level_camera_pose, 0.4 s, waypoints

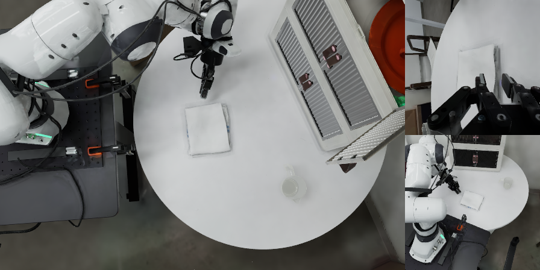R 9 1386 306, -20 58 -79, -7 80 60, 32. Camera 1454, 0 99 12, 100 0 0
R502846327480558421493580560032

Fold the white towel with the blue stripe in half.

R504845326481556419495582557032
